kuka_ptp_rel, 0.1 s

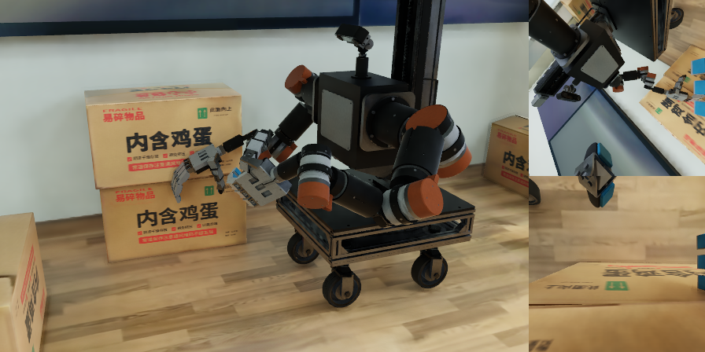R joints 129 -77 27 91 -21 -73 -118, 481 -341 319, -34 -7 -94, -76 61 22, 142, tips -101 -33 150, -164 -200 127, -135 -220 124, -107 -239 121. L joints -143 -51 -81 69 -90 -95 118, 478 313 679, -65 -67 35, 1 -48 -88, 143, tips -104 35 147, -156 203 128, -126 220 127, -94 233 128. Camera 938 1619 1111, -32 -88 -34, -94 34 0

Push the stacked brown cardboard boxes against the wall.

R: PTP_REL {A1 0.03, A2 0.16, A3 0.21, A4 -0.10, A5 0.07, A6 0.03, A7 0.09}
L: GRIP(144.5)
